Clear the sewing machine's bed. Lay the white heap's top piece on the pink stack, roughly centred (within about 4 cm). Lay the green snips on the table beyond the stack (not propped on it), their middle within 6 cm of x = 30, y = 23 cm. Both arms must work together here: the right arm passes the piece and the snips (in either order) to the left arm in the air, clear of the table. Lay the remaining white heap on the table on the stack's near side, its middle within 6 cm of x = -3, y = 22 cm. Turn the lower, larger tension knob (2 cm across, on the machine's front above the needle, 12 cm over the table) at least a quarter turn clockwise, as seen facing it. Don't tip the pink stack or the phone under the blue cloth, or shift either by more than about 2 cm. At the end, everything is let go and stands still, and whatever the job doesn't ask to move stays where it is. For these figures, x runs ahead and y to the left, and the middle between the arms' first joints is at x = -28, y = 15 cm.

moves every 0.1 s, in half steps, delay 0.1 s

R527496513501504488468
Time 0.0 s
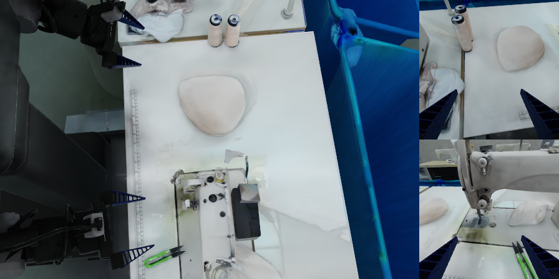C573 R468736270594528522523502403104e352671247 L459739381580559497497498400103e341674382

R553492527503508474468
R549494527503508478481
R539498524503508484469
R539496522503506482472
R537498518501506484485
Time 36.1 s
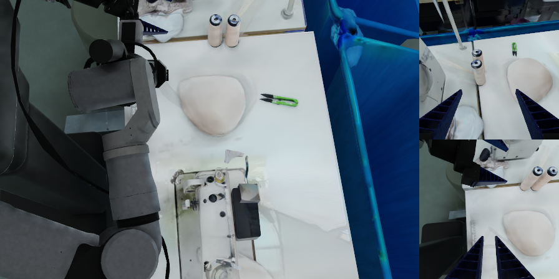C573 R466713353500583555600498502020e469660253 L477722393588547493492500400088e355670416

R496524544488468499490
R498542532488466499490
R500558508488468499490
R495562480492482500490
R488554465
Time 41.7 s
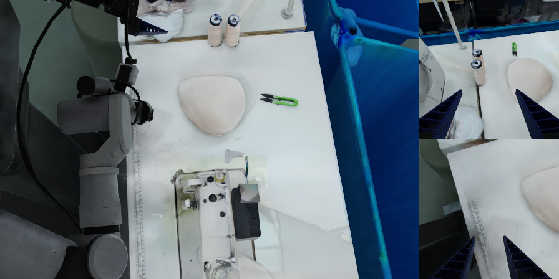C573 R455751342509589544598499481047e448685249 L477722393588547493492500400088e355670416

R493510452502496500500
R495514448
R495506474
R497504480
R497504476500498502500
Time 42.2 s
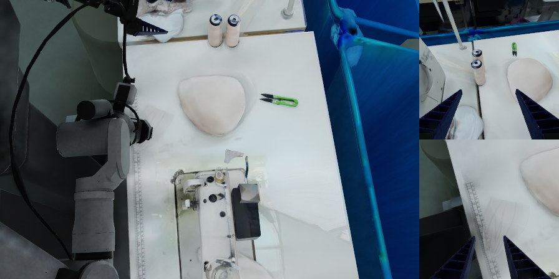C573 R455753332509589545598499483047e446683239 L477722393588547493492500400088e355670416

R497508472
R497504480
R497502484500498500500
R497502488
R497504486
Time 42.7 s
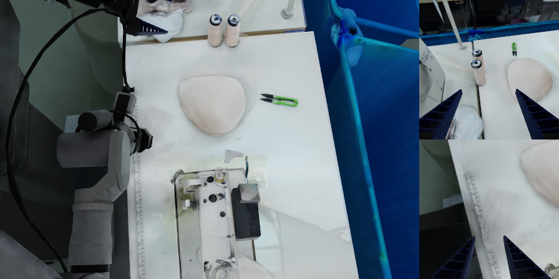C573 R455754327508589545599499484047e445681234 L477722393588547493492500400088e355670416

R497504486
R497504486
R494502492
R496502496
hold
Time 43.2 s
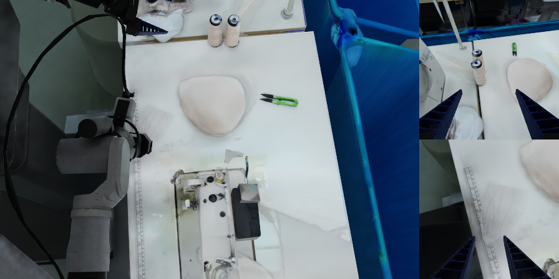C573 R454755324508589545599499484047e444680232 L477722393588547493492500400088e355670416

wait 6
R500516506500506498500
R499528512500512498500
R495528516500512500500
R499522512500510500500
R500512506
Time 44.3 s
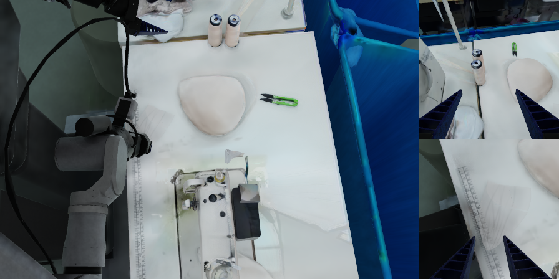C573 R454760326512589544597498477047e441684234 L477722393588547493492500400088e355670416

R500510504
R500512506500502498500
R500514504500504498500
R498512504
R500510504
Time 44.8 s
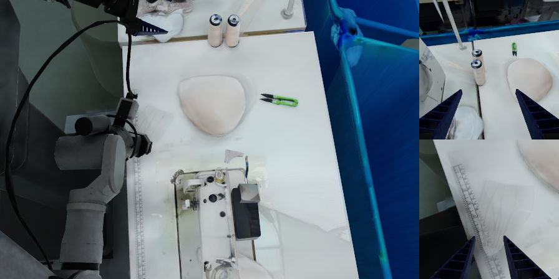C573 R454763327514589544597498474047e439686236 L477722393588547493492500400088e355670416

R500512504
R500510502
R498508498500500502460
R496506496498500502460
R494508494498502502468
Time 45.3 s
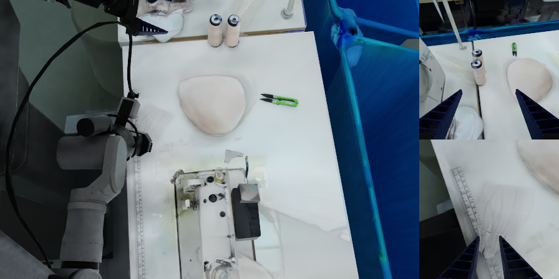C573 R455764328514588545597498474024e439686236 L477722393588547493492500400088e355670416

R498508492496502500486
R500506492496500500491
R500506492498500500491
R498506494498500500491
R500506494
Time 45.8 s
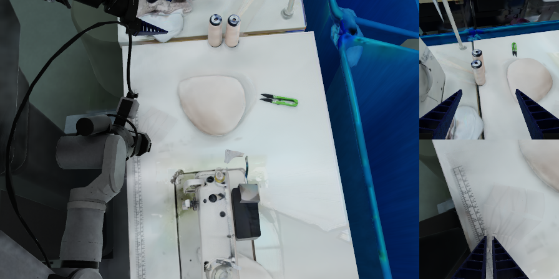C573 R454764328514588545597498474010e439686237 L477722393588547493492500400088e355670416

R500506492
R498504492
R500504494
R500506494
R500506492
R500504494
R500504494
R500506494
R500506494
R500504494
R500504494
R500504494
R504476498500500502491
R510446503500498502491
R518450509
R517448513504498496491
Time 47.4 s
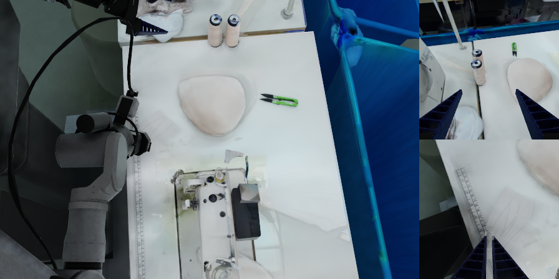C573 R455759328512589544597499475010e441684236 L477722393588547493492500400088e355670416

R515436511504496498491
R515448513506496498491
R519448511
R522436509504498500491
R521448511504498498491
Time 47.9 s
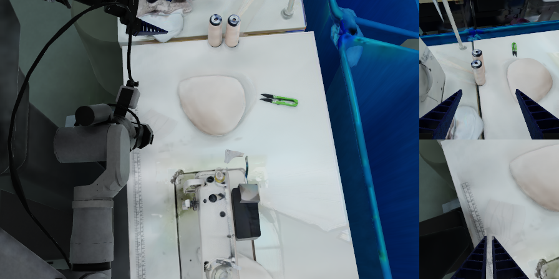C573 R457746329510588546597500477010e446680235 L477722393588547493492500400088e355670416

R526452505504496496491
R528438505508492498491
R538432506508494496491
R542434504508494496491e517474489
R544434502510492497491e515472485
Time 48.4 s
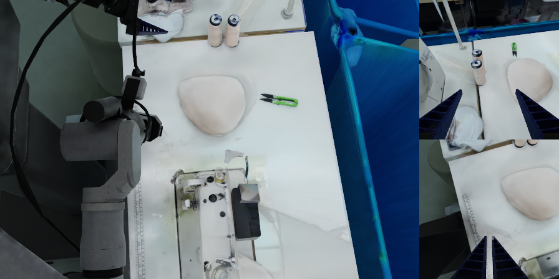C573 R464733330508586551598501483010e452673233 L477722393588547493492500400088e355670416

R550434501510494497491
R532460502506498498491
R538466502506498498491
R548458501506494498491
R566448499508494496491
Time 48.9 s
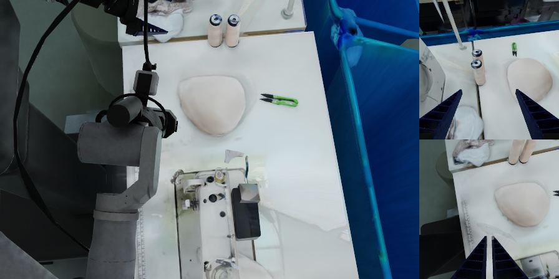C573 R473721329505583556599502488010e455667230 L477722393588547493492500400088e355671415

R568456500508494496491 L505498472498504494500
R574464498508496496491 L511496443499510490500
R574468500506496498491 L512498429497512490500
R548480501 L508500458496506494500
R546482502504500498491 L508500460496506494500
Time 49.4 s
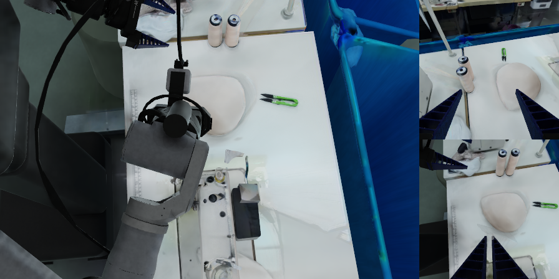C573 R489713328503580560600501494010e459660230 L479721382590541487485500401088e355675411

R556480503506496498491 L511498443499508490500
R576476500508496498491 L514498431497510490500
R546484502 L508500458496506494500
R546486500504500500491 L508498458498506494500
R558480503506494498491 L511498443498508492500
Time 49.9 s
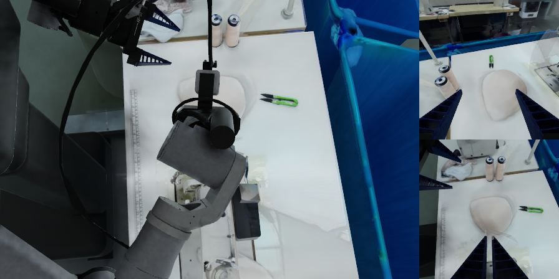C573 R502709328501577564600501497010e462659233 L482721370592535480479499402088e357681406

R576476500506496498491 L514496429497510490500
R544484502 L508500458498506494500
R516492503 L508500458498508494500
R500494506 L511498441499510490500
R500494506 L511498435497510490500
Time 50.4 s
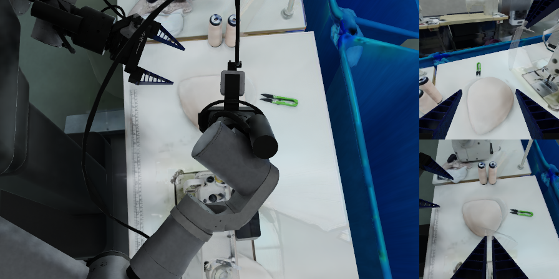C573 R512707327500575566600501499010e466657238 L484720356592527472471500404088e359686400

R500494506 L506502460496506494500
R500494506 L506500468498504496500
R500496504 L508500466500504496500
L508498466498506494500
L505500472498504496500
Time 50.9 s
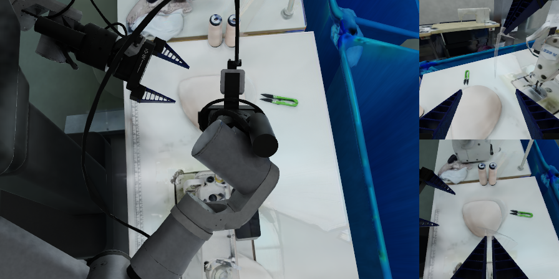C573 R512706328500575566600501500010e466657238 L486719345592521467466500406088e362690395

L503502478500502498500
L503500482500502498500
L503500486500502498500
L503498486498502498500
L503500486498502498500
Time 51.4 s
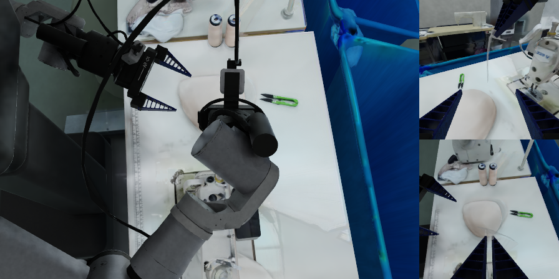C573 R512706328500575566600501500010e466657239 L487719341592519465464500407088e363691392

L503500488500502498500
L503500488
L502500492
hold
hold
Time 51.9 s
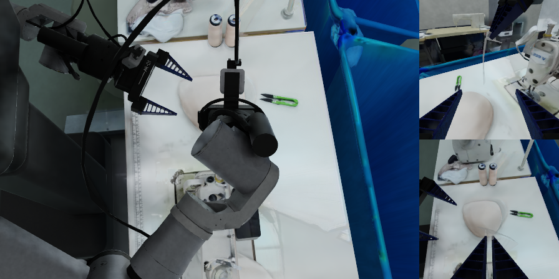C573 R512706328500575566600501500010e466657239 L488719338591518464463500407088e365693391

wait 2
L528502493
L559504487
L571502484
L547502490
L547502490
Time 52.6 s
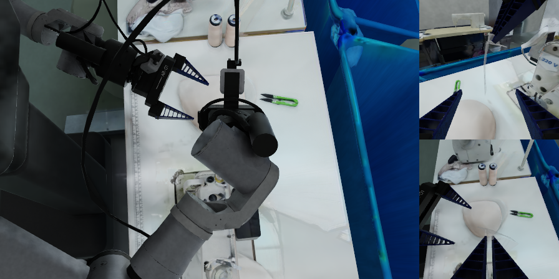C573 R512706328500575566600501500010e466657239 L498720336591518464463500407088e375697390

L557504487
L557500487
L541502490
L530502492
L526500491
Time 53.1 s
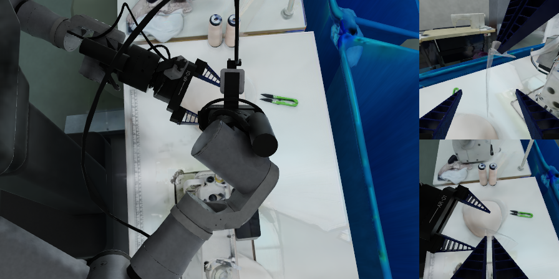C573 R512706328500575566600501500010e466657239 L510721333591518464463500407088e386700388

L524500493
L520500495
L516500495e522500507
L512500495e520500509
L510502495
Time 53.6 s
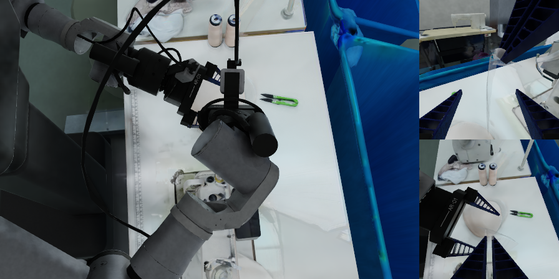C573 R512706328500575566600501500010e466657239 L515720331592517464463500407088e392701388

L510502497
L510502497
L508500496
L506500500498500500460
L502500500498500500460
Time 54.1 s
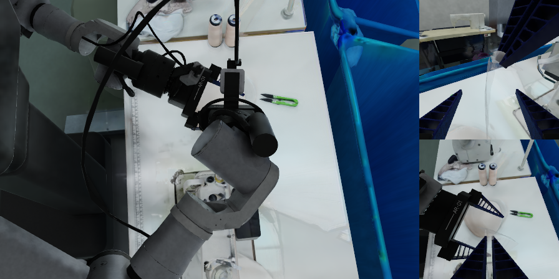C573 R512706328500575566600501500010e466657239 L517721330591518463463500407081e395701388

L500500500500500500460
L500500500500500500460
L500500500500500500460
L500498500500500500475
L500498500500500500493
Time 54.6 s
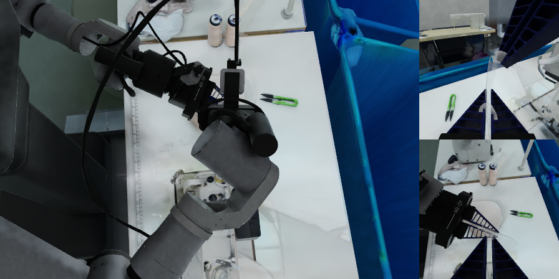C573 R512706328500575566600501500010e466657239 L518721330591518463463500407008e395701388

L500498500500500500493
L500500500500500500493
hold
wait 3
R500500500500500500538
R500500500500500500538
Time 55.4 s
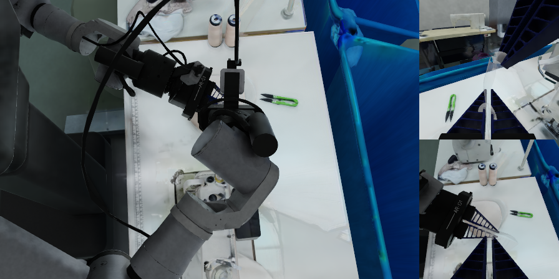C573 R512706328500575566600501500014e466657239 L518721330591518464463500407008e395701388

R500500500500500500528
R500500500500500500508
hold
hold
hold
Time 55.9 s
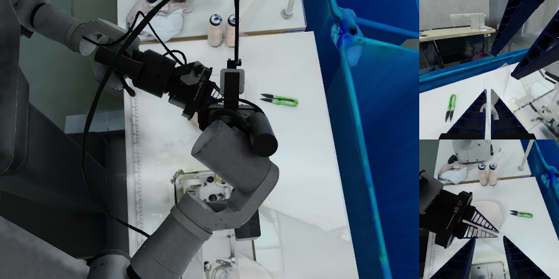C573 R512706328500575566600501500046e465657238 L518721330591518464463500407008e395701388

R472492493
R445484485500502500500
R439486481
R439508483500510498500 L497512518514500507493
R439528483500520498500 L494524536527500513493
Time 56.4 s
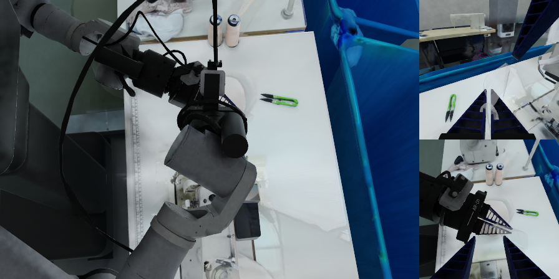C573 R502704326502575566600500497046e461657231 L517721331591519464463501407008e396701389

R453526487500510502500 L497510526520502509493e524488545
R452526489502510502500 L497510522520502509493e526486539
R449534483502518500500 L494520534529500514493
R453530487500510500500 L497512524520500509493
R455528488500510502500 L497510522520500509493
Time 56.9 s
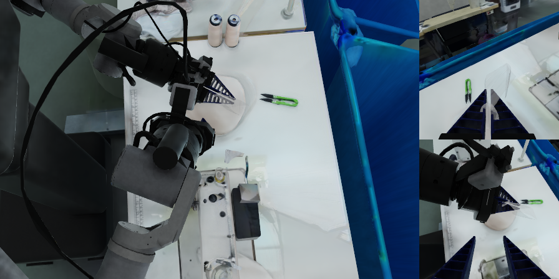C573 R490710323512574566598500482046e452661221 L516727339588537470462517409008e402698399

R449534483500518500500 L494522536529500514493
R455530488500512502500 L497510526520502509493
R453528483500512502500 L497512524520500509493
R454534470500520500500 L494522536527500513493
R455528478500512502500 L497514524519500511493
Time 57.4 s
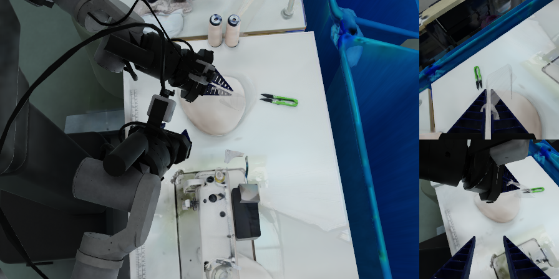C573 R481717318523574564595499468046e443664215 L515732347583552480459532414008e408695403

R464526470500510504500 L497510524518500509493
R464530452498514502500 L495516528523500511493
R464532452496514504500e439502473 L497516528522500509493
R473526450498512504500e445490471 L495518520520500509493
R479524437496512504500 L491522520521500511493
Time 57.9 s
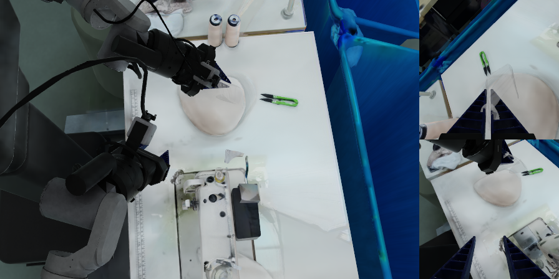C573 R472724309529575560590500457046e429665208 L513736354578562491456543421008e413693404

R480526429494510504500 L493520516519500511493
R486524431496510504500 L490524501514500509493
R490524427496512504500 L487528489510500507493
R492524425494512502500 L485530485508500504493
R492516456496506502500 L492516492
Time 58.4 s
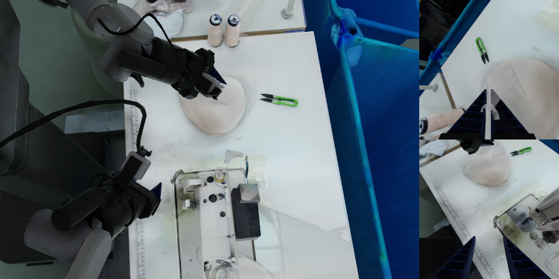C573 R469729292533577554586500448046e418654200 L511742355573568500452550428008e417694401

R496520458498508502500 L491518489506500504493
R501526440498512502500 L487524485508500504493
R500532428496512504500 L485528481508502504493
R506532432502520494500 L483534481508500504493
R508534432509528486500e416508500 L481538477510500505493
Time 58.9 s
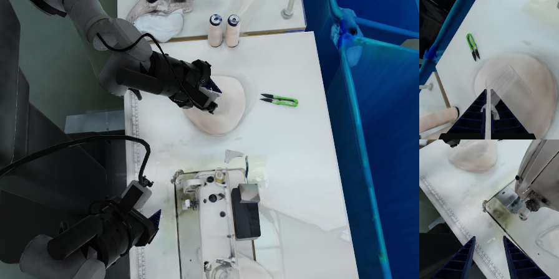C573 R470734278539577550580499440046e411646197 L508748352571570504451553431008e417696397

R496526456506520494500 L487524483506500504493
R504528454506520494500 L494508494
R517532449511526489500
R504532454506520494500
R508530456506518492500
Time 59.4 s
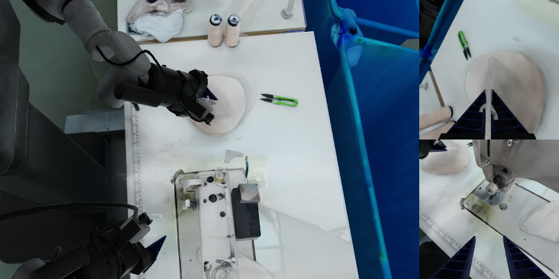C573 R472741266556569547566497425046e394651199 L506752349569572506450554433008e417697393

R517536447509526486500
R506532456506520494500
R508530458506520492500
R521534449511526487500
R508532458506520494500 Le510494507
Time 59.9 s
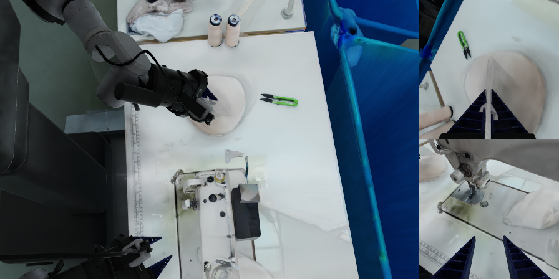C573 R477748256571558540551498414046e383660206 L506752349569572506450554433008e417697393

R518528471500518492500 Le512494507
R531528482499520488500
R527526485498518492500
R524516491496514492500
R522514499494512494500
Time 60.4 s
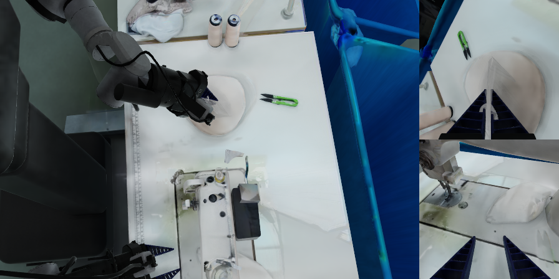C573 R483754250581551528535495407046e376673218 L506752349569572506450554433008e418696393

R520514503496510496500
R518508501496508496500
R512508499496506498500
R510508499498504498500
R510508499498504498500
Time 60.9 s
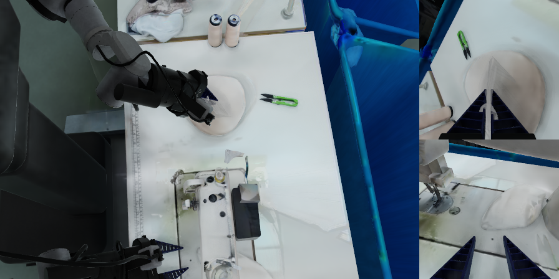C573 R487757251585549520528491404046e374681228 L506752349569572506450554433008e419696393

R510506501496504498500
R510506501496504498500
R506506500
R502504498
Le508496504
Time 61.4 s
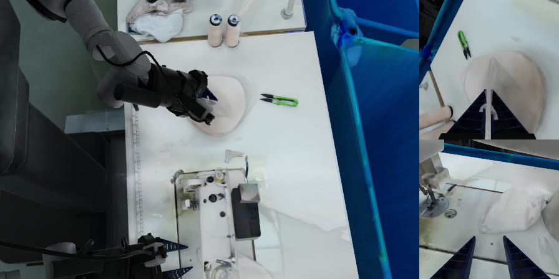C573 R490758251586547517525489404046e374684232 L506752349569572506450554433008e419696394

R498502498 Le508496504
R498502498
R498502498
hold
hold
R524508503504504500500 L500488500500500500540
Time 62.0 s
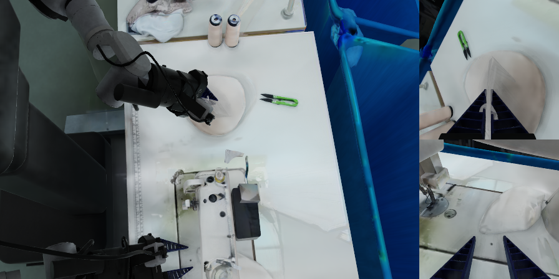C573 R490758251586548517525488404046e375685232 L506752349569572506450554433008e419696394

R550512511508506500500 L500476500500500500540
R555512515508504500500 L502480498500500500540
R543516512506502500500 L502492500500500500530
R524520509 L483488477500500500517
R512520507 L466478454500500500506
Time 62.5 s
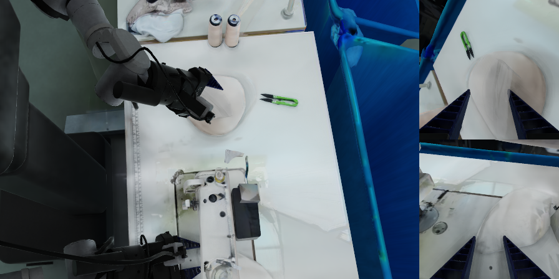C573 R500761252587547516522492403046e383689233 L505749349569572507450555433065e420695394

R504514504 L474484459
R502506504502500502460 L477470481492498498500
R498504504502500502460 L471448488486494493500
R496504504500500502468 L479460489488496495500
R496504502500500500472 L483460509486494495500
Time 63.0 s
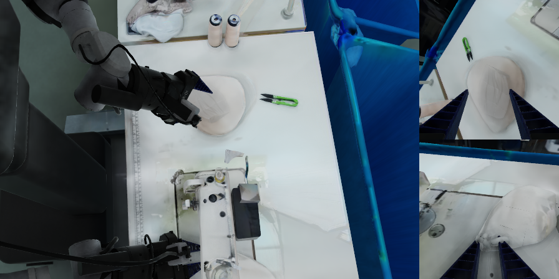C573 R501763253587547516522493403029e385690234 L498740342571570505453552429068e417697392

R498504502502500500472 L483448527480490493500
R498504502500500502472 L483444527480490493500
L478458539480490491500
L475468553476488491500
L478480547480490493500
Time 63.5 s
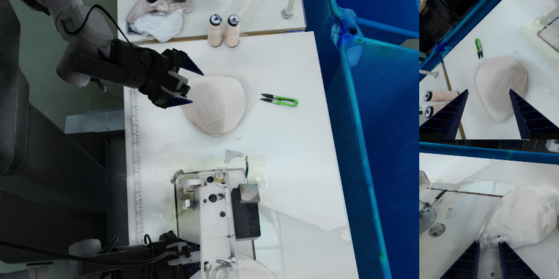C573 R501763253587547516522493403029e385690234 L494729350575566499463542417068e409696401

L479484549482490493500
L475490559480490493500
L477494559480490493500
L475492559480490493500
L473492565480490491500
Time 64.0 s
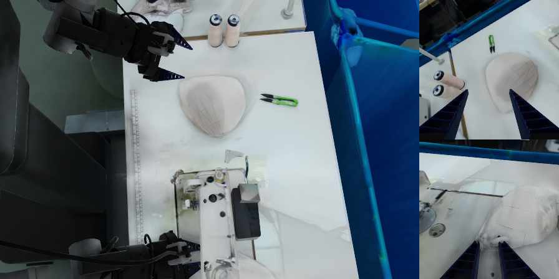C573 R501763253587547516522493403028e385690234 L488726364580560495473529408068e392688415

L475494561482490493500e420450536
L475494561482490493500e423448526
L477492561480490491500
L477496559482490493500
L484498537490494497500
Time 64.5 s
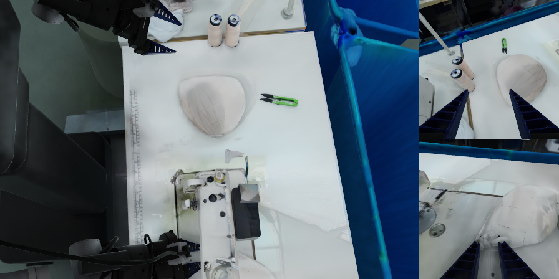C573 R501763253587547516522493403028e385690234 L482723380585552493484513402068e373675424

L486498531494496498500
L488496529490496497500
L486500529492494498500
L491498524494496498500e472486493
L493500520494496498500
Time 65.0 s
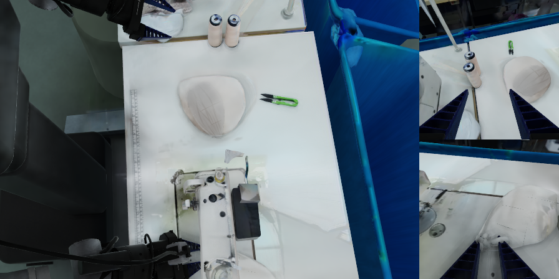C573 R501763253587547516522493403028e385690234 L479722387587549492488506401068e365668425

L495500518496496498500
L493500512496498500500
L495498510496498500500
L495500512496498498500
L495500512494498498500
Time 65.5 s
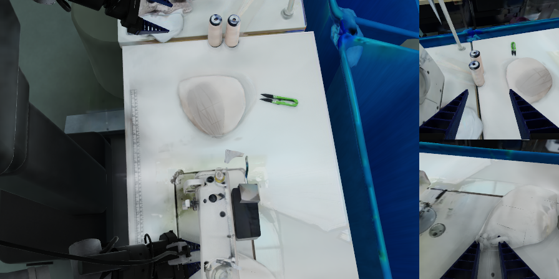C573 R501763253586547516522493403028e385690234 L478722391588547493490502400068e361666424

L495500510
L498500504
hold
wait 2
R492488500
R486478499
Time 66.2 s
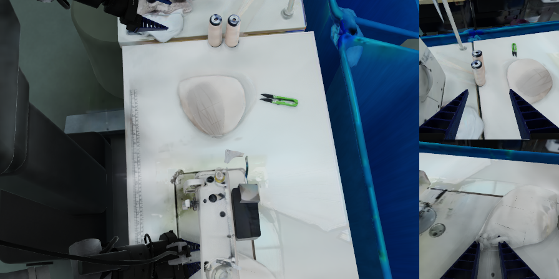C573 R501763253586548516522493403028e385690233 L477722393588546492491500400068e359665424

R472466501502494502490
R464458504504488502490
R456456508502482504490
R449456511504480506490
R474470507502488504490
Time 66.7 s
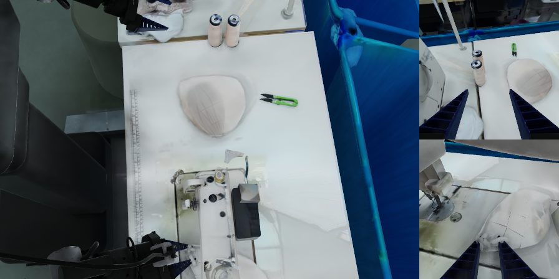C573 R490757254582552525531496405028e380681224 L477722392588546492491500400068e359665424

R496484506
R506488504
R506490502
R506490502
R506490502
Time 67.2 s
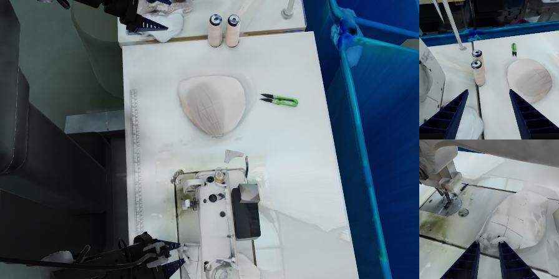C573 R488755255580554527534497406028e379677219 L477722392588546492491500400068e359665424

R504492500
R504494498
hold
hold
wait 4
R473478521498486508490
